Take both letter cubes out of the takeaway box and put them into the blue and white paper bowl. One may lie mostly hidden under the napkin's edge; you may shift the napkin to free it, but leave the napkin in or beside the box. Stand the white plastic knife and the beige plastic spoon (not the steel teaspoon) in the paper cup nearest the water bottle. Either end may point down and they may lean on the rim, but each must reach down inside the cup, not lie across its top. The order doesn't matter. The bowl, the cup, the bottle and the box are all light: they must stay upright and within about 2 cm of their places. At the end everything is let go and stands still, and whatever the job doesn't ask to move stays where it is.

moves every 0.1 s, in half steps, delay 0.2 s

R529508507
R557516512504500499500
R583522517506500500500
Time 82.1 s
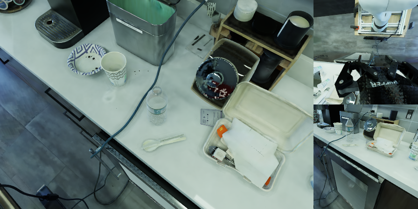C563 R412608275504597475422518560088e334553203

R578520513
R584520511
R589516516504498499500
R600512519
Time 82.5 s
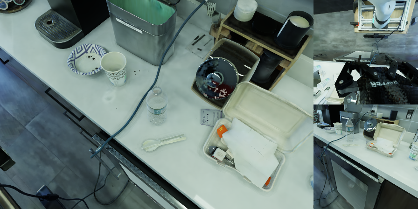C563 R421611278503597478422516561088e338551206

R583506515
R587508514504498499500
R591508517
R602512519506498498500
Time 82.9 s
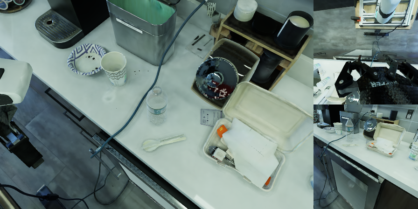C563 R432615280503598480423515561088e343547211

R584508513
R588510514
R593510517502496499500
R605512520504496499500
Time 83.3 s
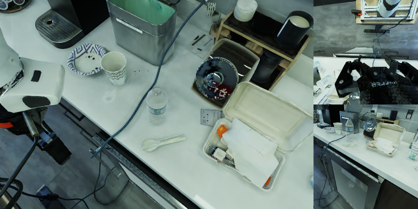C563 R443618283504598483423513562088e349544216

R587508514
R590510513504498499500
R593512517
R603514521506498498500
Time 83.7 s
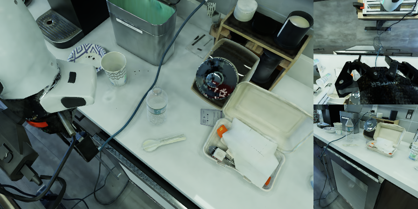C563 R454621285504599485423512562088e357542222

R585510517
R586512521504498501500
R589514524507498502500
R598516528509498502500
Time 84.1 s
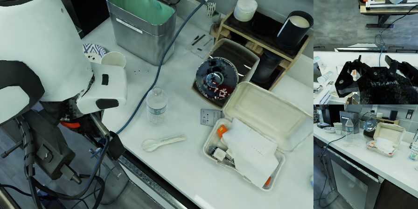C563 R466624287505599486423512562088e364541228

R584514521507498502500
R588516520507498502500
R591518524508498500500
R600520525510498499500
